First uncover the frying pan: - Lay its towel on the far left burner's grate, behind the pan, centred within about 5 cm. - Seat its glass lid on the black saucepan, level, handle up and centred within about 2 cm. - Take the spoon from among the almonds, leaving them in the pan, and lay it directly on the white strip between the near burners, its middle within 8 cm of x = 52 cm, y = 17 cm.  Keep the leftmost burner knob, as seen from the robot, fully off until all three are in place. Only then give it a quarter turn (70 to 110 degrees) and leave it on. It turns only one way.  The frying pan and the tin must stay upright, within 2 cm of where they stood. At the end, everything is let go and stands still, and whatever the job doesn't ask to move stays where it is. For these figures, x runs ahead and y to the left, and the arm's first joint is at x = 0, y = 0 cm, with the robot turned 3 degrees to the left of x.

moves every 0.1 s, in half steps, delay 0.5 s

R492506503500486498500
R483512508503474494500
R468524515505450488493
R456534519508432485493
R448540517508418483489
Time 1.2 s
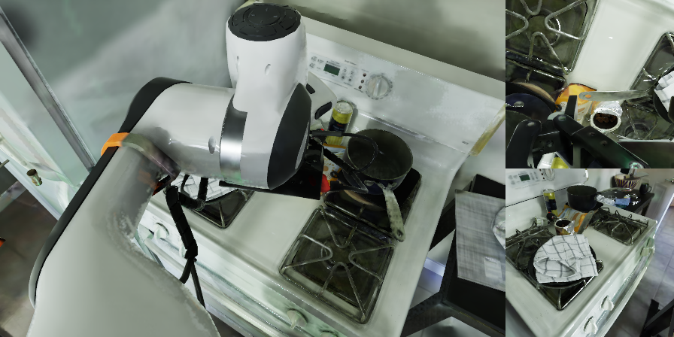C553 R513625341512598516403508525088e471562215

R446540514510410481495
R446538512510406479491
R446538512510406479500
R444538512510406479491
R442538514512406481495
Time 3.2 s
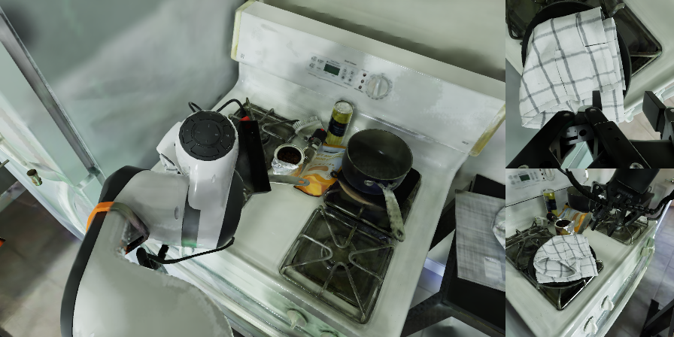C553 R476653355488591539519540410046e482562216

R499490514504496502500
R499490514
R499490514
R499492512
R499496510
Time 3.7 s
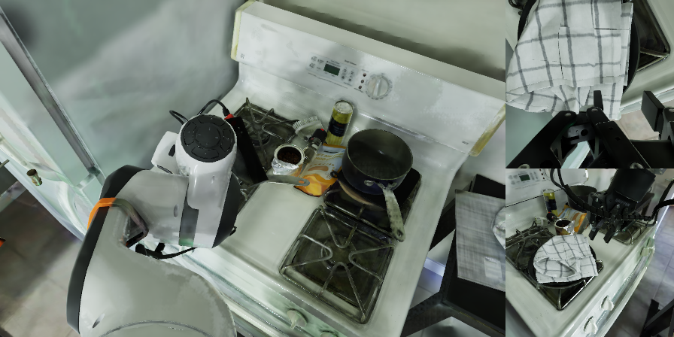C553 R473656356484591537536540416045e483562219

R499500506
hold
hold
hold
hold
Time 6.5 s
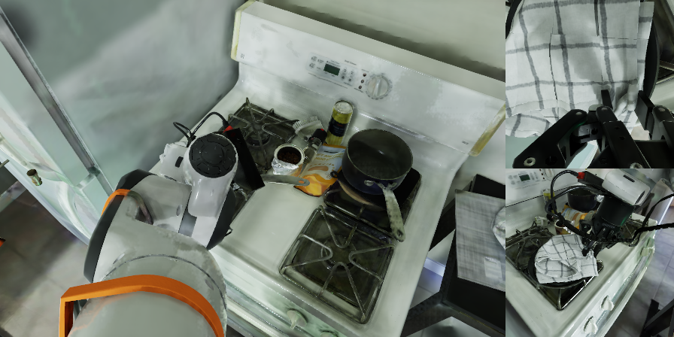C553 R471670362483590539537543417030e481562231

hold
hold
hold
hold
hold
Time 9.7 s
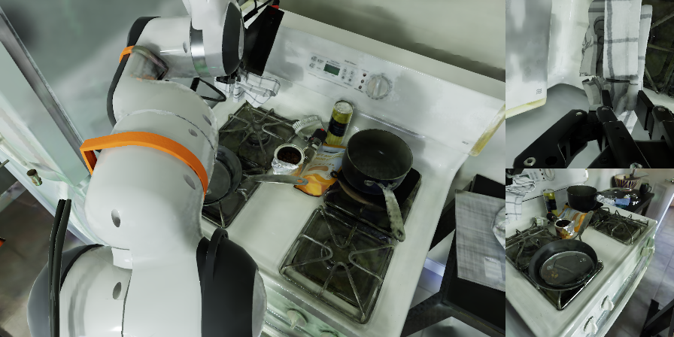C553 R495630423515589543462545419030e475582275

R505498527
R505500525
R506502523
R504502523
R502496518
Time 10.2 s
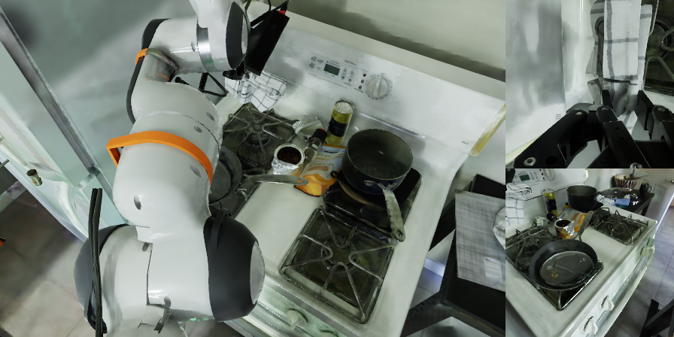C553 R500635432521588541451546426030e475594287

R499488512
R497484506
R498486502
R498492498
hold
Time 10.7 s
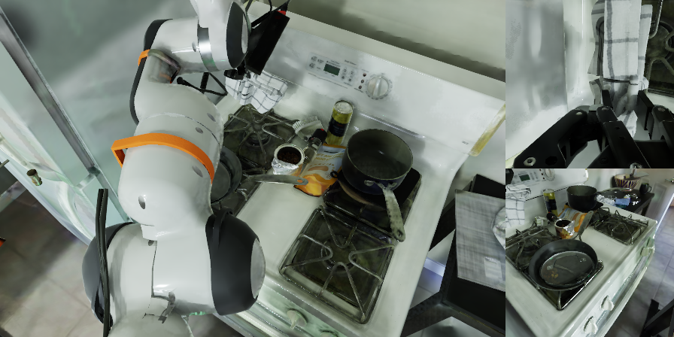C553 R501637434523588541451547426030e475597289

R500504496
R500504496
R500504496
R498504496
R498504496
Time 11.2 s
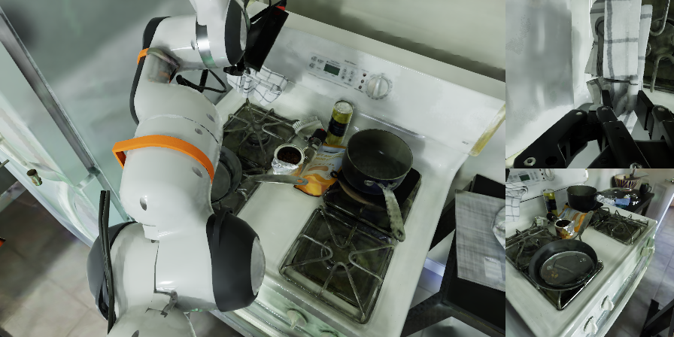C553 R501634436523587543452548427030e476598290

R498504498
R498504498
hold
hold
hold
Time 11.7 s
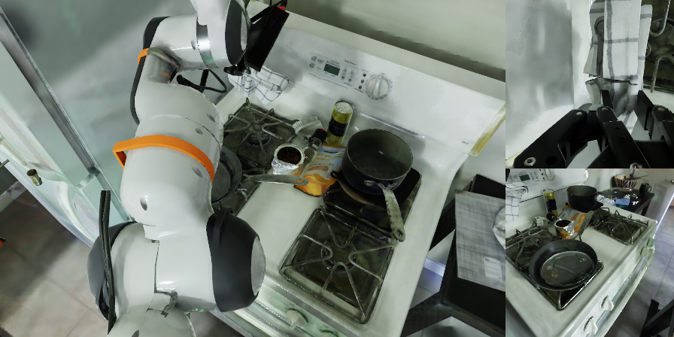C553 R501635436523587543452548427030e476598290

R496498500
R496496500
R496496500
R496496500
R496496500
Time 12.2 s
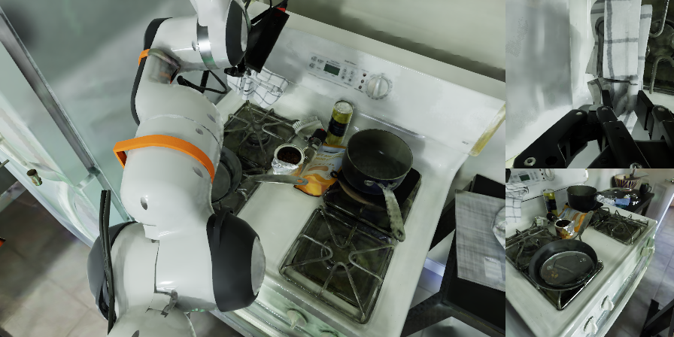C553 R501635436523588542451548427029e476598290

R496498500
hold
hold
hold
hold
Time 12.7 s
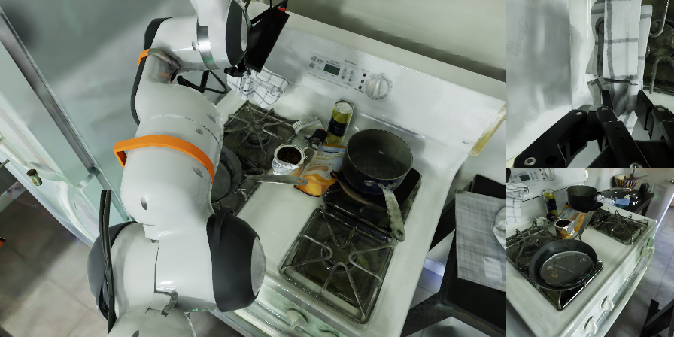C553 R501635436523588542451548427029e476598290

hold
hold
hold
R506526501
R514552499498500502490
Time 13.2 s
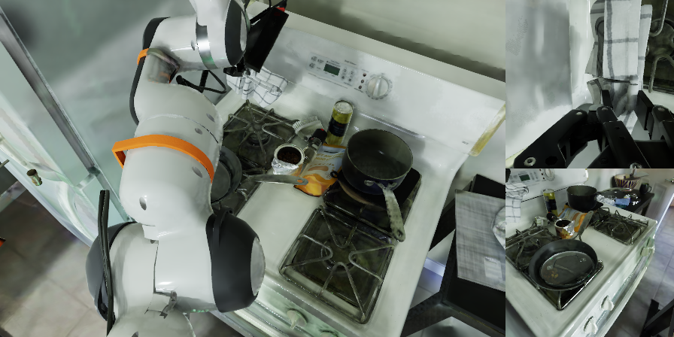C553 R501635435523588542451548427029e476598290

R519588494
R521612488494502503490
R504616466494500503490
R488608446493500505490
R469590428493500505490
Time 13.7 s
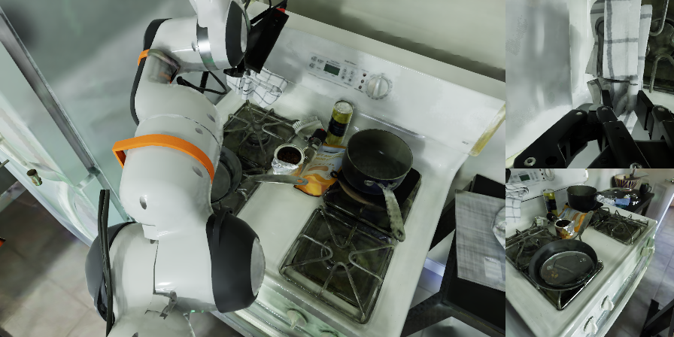C553 R501636436523588543451548427029e476598289

R459578415492502503490
R459566411492502503490
R463560416494502501490
R475548429
R486536442
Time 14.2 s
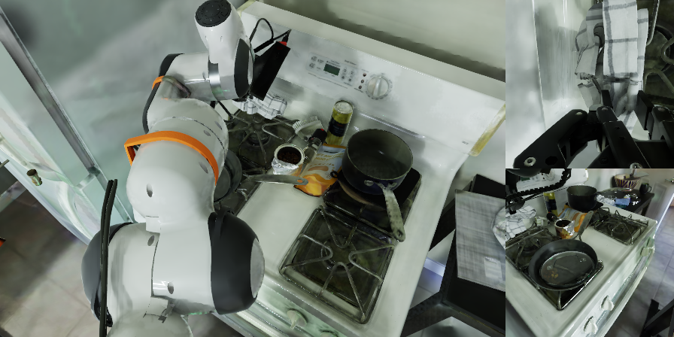C553 R501659432520589540451545425029e475595287

R498520462
R507506477
R511496489
R513492495
R512492499
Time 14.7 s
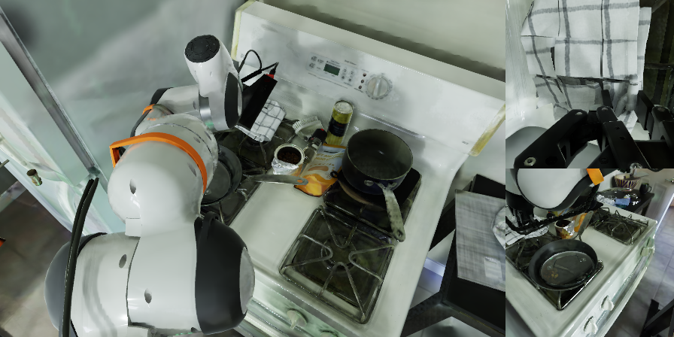C553 R493671420518591537450540424029e472587281

R512496501
R510498501
R508500503
R506500503
hold
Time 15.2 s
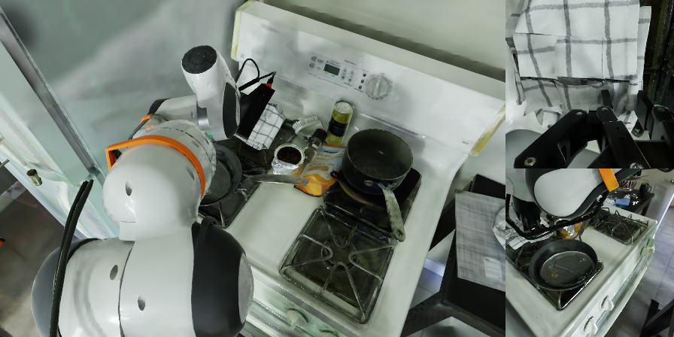C553 R492672417518591536449540424029e472585279

hold
hold
hold
hold
R500502502498500500514
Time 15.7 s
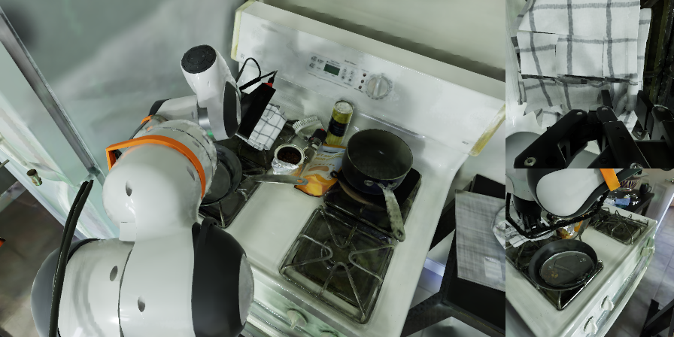C553 R493671417519591537449541424029e472585278

R500502502498500500513
R500502502498500500513
R500502502498500500507
hold
hold
hold
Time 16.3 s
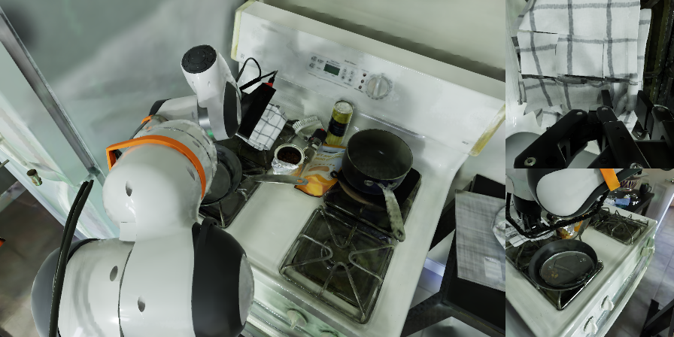C553 R493671417519591537449541424032e472585278

hold
hold
hold
hold
R496472496
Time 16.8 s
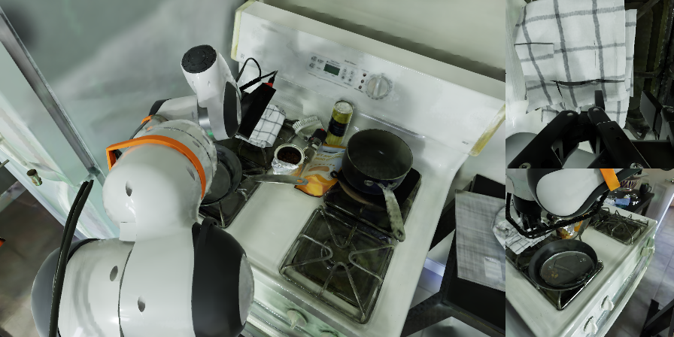C553 R493672417519591536449541424042e472585278

R493446489
R487418474
R480400458
R465408430497516512500
R454424407493532523500
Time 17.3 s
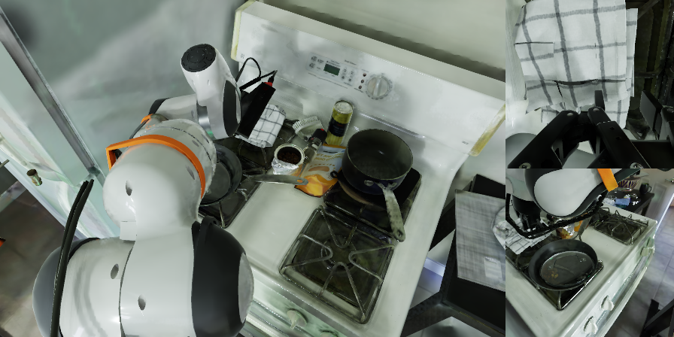C553 R493672417520591536449541424042e472585278

R435450372490550537500
R420470347489564547500
R411488336489566551500
R409496331489562549500
R418506344491554545506
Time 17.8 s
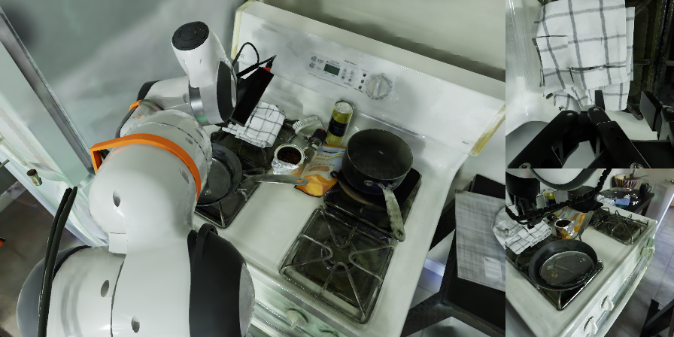C553 R490656413519592534444538427042e472579272

R425512357492550541506
R440514381494538536507
R452512402495530528500
R465508430498518520500
R473506453501510514500
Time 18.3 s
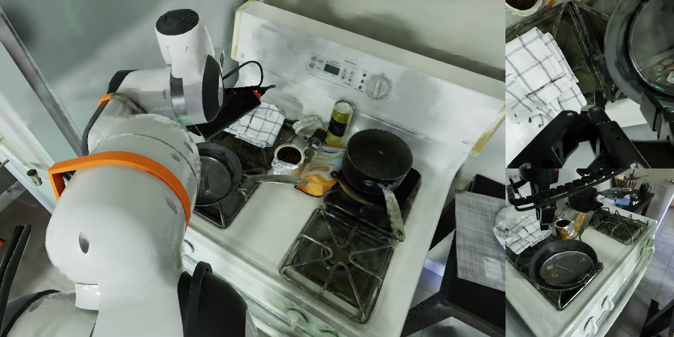C553 R479652394508597523415519451043e473571260

R477504467503506510500
R480504476503504508500
R482504480503502508500
R482504482503502508500
R486502484503500506500
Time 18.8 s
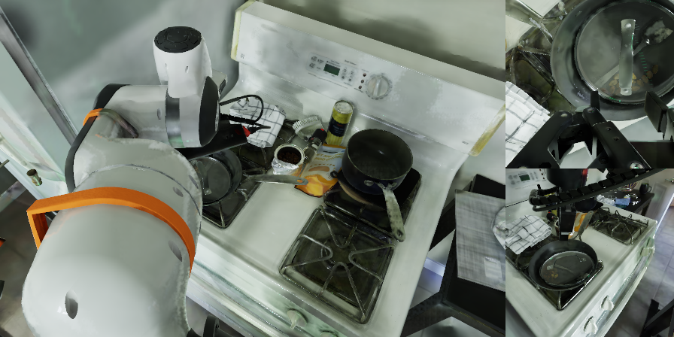C553 R472653379498598519405504470050e475566249

R491502487
R495502491
hold
hold
R502500504
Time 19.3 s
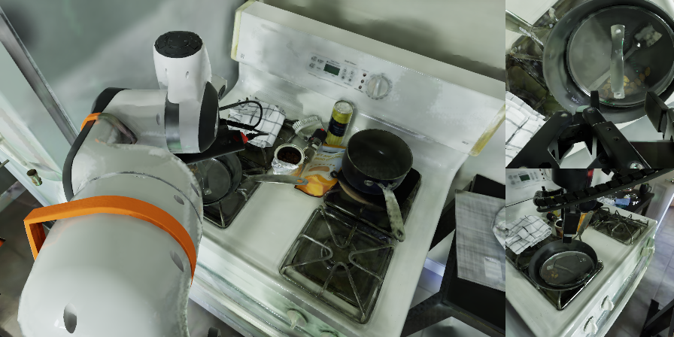C553 R470654376496598519404501471050e476565247

R501500506
R501500506
R501500506
R501500506
R501500506
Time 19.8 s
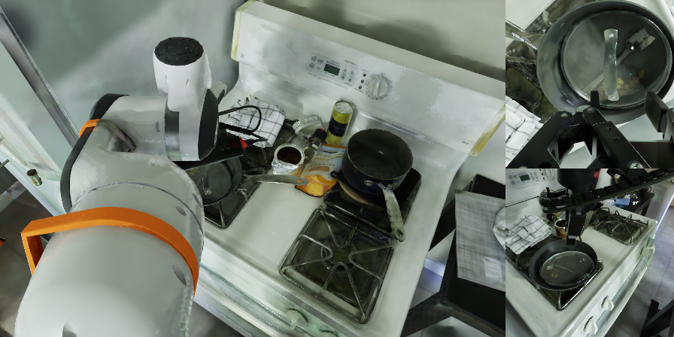C553 R469654374494598520404500471050e476565244

R501500506
R501500506
R501500506
R501500506
R502500504
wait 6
R502524504493494509500
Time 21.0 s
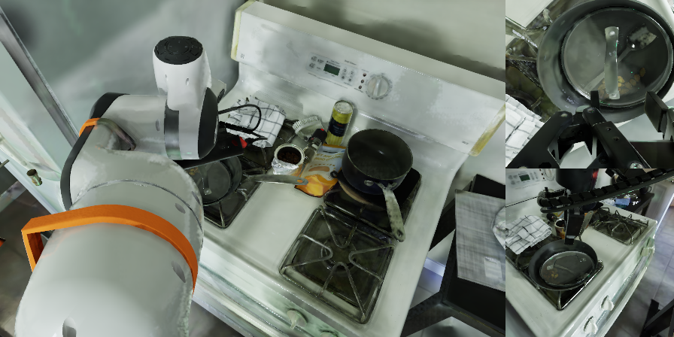C553 R469654375494598520404500471050e476565245

R503548510486486519500
R506568515481482526500
R510580521479478526500
R506576523484484518500
R498568522489490509500
R492554515494496503500
R487542509
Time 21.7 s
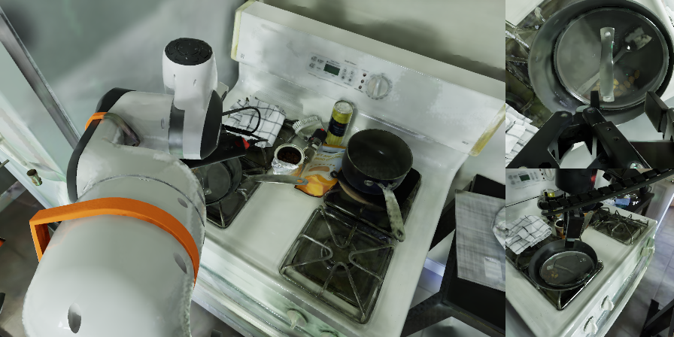C553 R468657375487598517406494467050e476566248

R489524505500500500473
R496510504502500500473
R500502504502500500475
R502498502502502500484
R502498502502502500494
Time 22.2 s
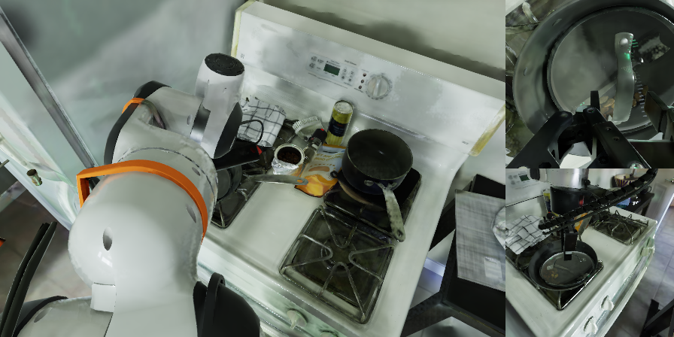C553 R469671378477597507410482461050e474571259

hold
hold
hold
hold
hold
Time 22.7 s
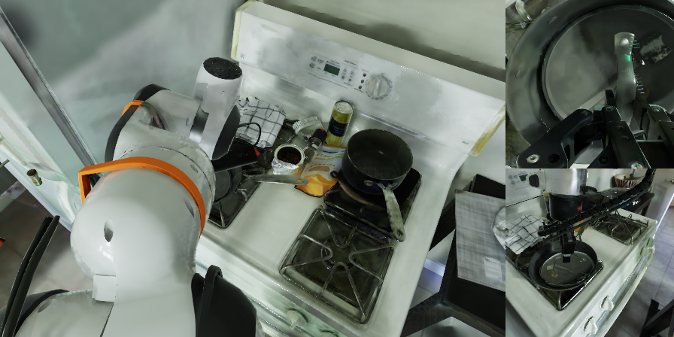C553 R468673378477597506410481460022e474571261

hold
hold
R498500498500500500477
R498500496500502500477
R500500496500502500480
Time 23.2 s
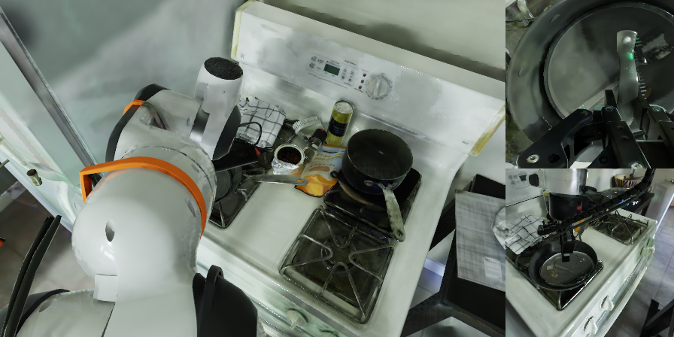C553 R468673379477597507410482460022e474571261

R500500496500502500484
R500500496500502500484
R500500496500502500484
hold
hold
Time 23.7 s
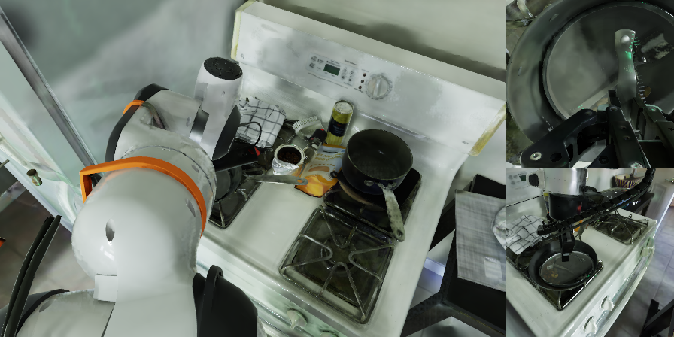C553 R468673379477597508410482460016e474571261

hold
R498500496
R498500496
R498500496
hold
hold
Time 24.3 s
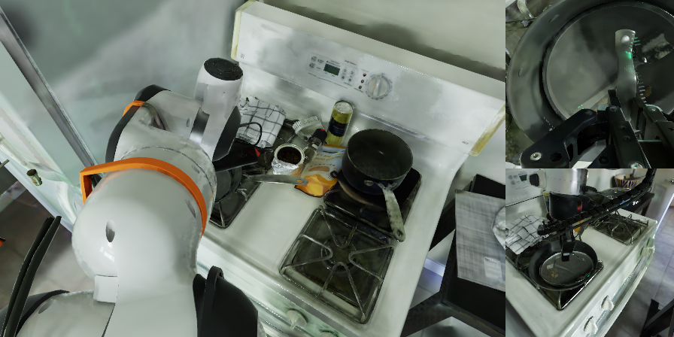C553 R468673379477597508410482461016e474571260

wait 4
R500484498
R500466498
R500436498
R502406500
R517376506
R535356512
R587372517501512492490
R633398520501526488490
R669430522501534486490
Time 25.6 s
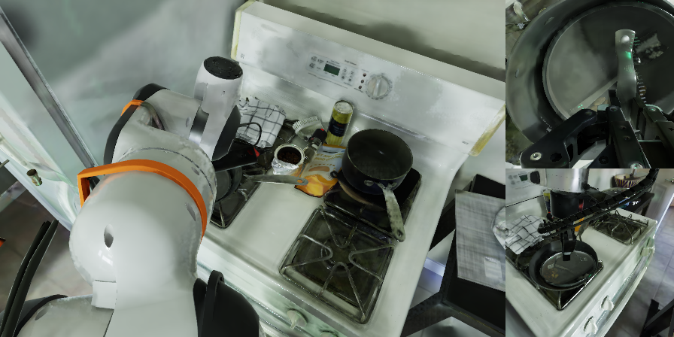C553 R467670378476597507410480462016e475570259

R687452522502538484490
R689462524502538484490
R688464526502538484490
R686466530502538484490
R687470534500538484490
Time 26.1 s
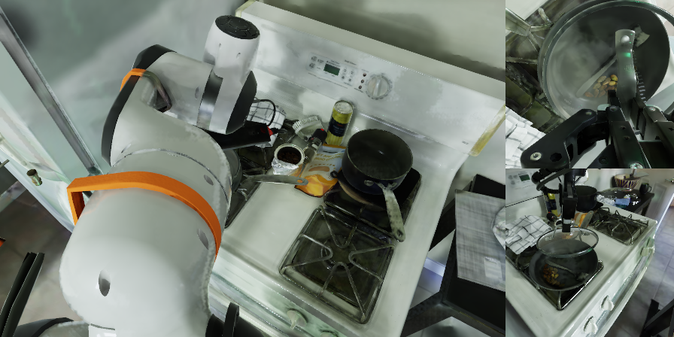C553 R480649378478597511406482471016e478568253

R689476536500538484490
R693480537500538484490
R693486537498538484490
R695490537498538484490
R685494540498536484490
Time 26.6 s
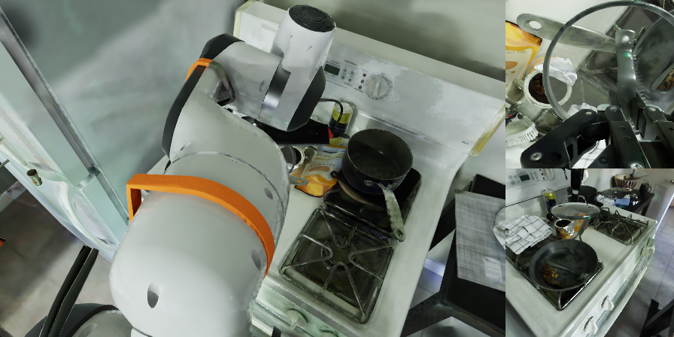C553 R514645378486598517401487496016e484569254

R677496541499534486490
R650496542499530488490
R628496542499524490490
R596494540501518492490
R572492538501512492490
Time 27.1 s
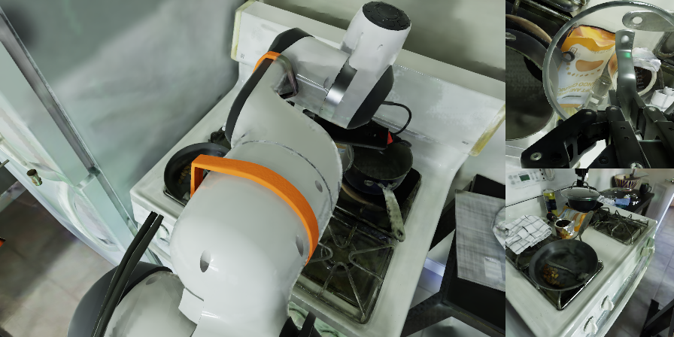C553 R546644379497598520402493519016e489573261

R545488535501506494490
R525486531
R513484528
R509484525
R510484523
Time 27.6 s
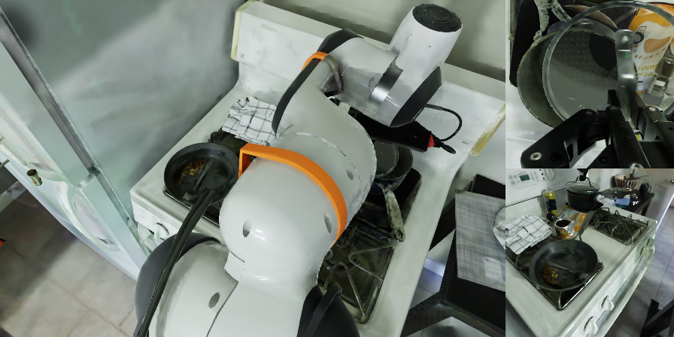C553 R570646380505598520407497537016e496580270

R510486521
R510486521
R510482519
R506480517
R503480510
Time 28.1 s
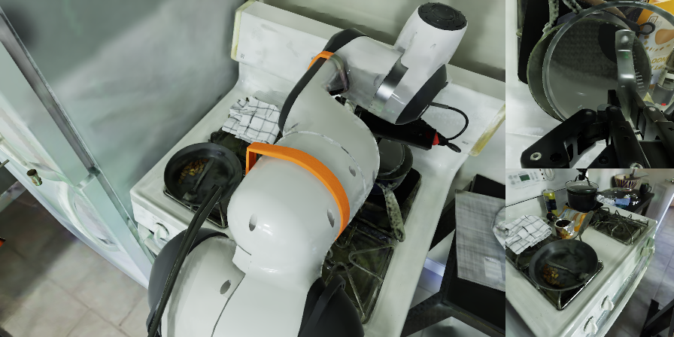C553 R573646382506598519408498539016e498583272

R502486504
R500494498
hold
R500502496
R498502498
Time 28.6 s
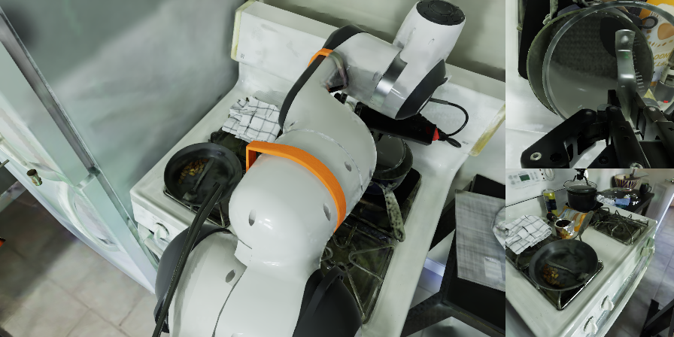C553 R575646384507598519408500539016e498585275

R496502498
R496502498
R496502498
R496502498
R496502498
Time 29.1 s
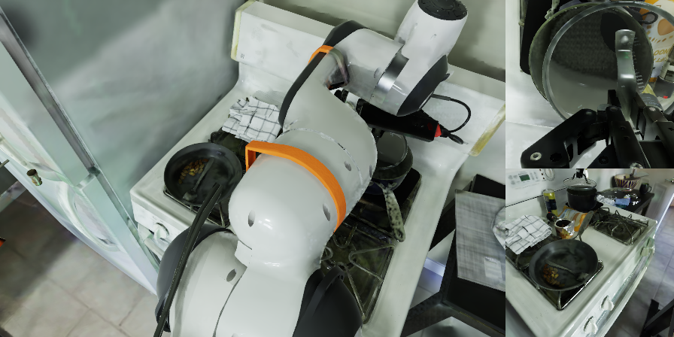C553 R575644385508598520408500539016e499585275

R496502498
R496502498
hold
hold
hold
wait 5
